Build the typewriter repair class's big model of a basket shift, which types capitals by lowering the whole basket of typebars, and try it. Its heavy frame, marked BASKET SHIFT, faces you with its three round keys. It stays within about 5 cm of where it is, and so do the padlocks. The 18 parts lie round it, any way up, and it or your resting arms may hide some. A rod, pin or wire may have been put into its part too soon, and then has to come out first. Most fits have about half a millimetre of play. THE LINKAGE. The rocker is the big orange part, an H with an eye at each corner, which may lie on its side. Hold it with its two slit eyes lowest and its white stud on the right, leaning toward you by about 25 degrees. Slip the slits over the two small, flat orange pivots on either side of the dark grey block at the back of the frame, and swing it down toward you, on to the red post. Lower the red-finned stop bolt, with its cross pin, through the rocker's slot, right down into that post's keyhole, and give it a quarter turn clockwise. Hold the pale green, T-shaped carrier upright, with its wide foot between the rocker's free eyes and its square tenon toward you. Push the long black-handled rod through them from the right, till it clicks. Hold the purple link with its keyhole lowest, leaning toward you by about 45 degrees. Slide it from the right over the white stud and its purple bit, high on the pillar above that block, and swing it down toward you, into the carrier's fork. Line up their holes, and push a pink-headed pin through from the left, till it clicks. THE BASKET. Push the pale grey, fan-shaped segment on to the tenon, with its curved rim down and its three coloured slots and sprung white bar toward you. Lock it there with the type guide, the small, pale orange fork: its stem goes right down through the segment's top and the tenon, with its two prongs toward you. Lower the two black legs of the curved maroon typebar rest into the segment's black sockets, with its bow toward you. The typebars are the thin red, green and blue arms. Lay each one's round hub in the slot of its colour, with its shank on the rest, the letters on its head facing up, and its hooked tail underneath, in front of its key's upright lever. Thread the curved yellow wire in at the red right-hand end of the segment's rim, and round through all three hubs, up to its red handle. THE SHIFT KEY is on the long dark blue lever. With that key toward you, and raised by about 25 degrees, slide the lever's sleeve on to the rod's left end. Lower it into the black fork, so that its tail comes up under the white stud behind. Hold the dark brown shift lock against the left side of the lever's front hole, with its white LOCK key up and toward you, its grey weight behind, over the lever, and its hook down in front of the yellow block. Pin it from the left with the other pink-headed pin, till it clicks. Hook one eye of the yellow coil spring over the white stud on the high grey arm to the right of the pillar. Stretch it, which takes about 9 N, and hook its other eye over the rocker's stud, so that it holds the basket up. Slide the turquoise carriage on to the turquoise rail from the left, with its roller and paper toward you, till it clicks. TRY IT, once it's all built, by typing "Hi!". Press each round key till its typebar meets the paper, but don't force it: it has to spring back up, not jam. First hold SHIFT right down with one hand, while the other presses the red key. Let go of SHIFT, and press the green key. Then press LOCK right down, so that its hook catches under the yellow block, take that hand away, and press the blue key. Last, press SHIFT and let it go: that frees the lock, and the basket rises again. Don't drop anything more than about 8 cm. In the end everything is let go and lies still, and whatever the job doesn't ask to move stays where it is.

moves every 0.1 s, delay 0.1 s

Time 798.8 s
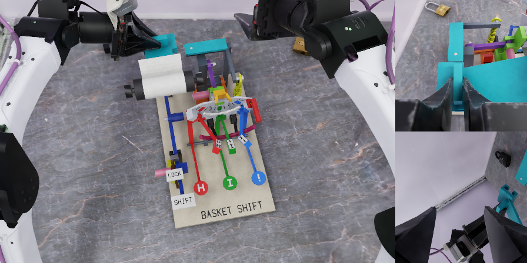C565 R516636378468551580496583445059 L477659372595526519518504402010

L511520502494501500491
L509520502494501500491
L507520503495500500491
L506518503495500500491
L506518503495500500491
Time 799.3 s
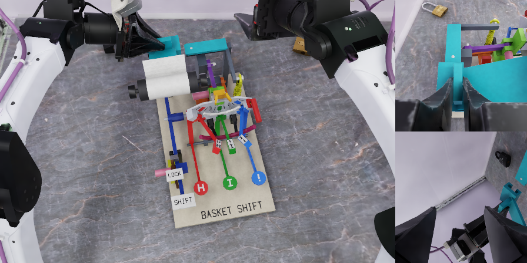C565 R516636378468551580496583445059 L479659372595526518518503402010

L506519502495500500491
L505518501495500500491
L504513500496500501491
L501508499
L499505499
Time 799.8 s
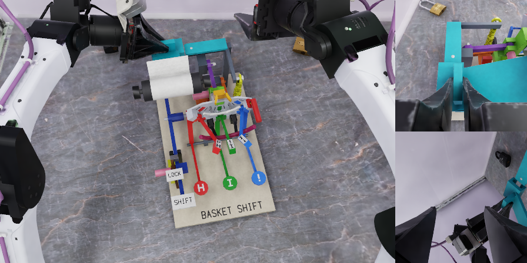C565 R516636378468551580496583445059 L480663373595526516517500401010

L498503499
L498503499
L498503499
L499503499
L499502500
hold
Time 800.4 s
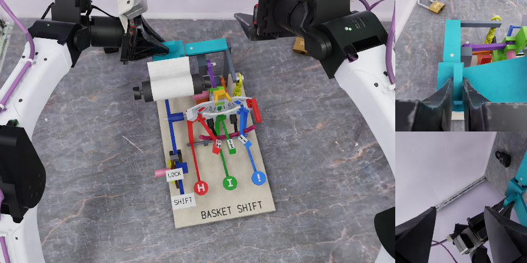C565 R516636378468551580496583445059 L480664373595527517518498402010

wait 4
L501500501
L502500501
L502500501
L503500501
L504499501
L504499501
L505499501
L505498501
L505498501
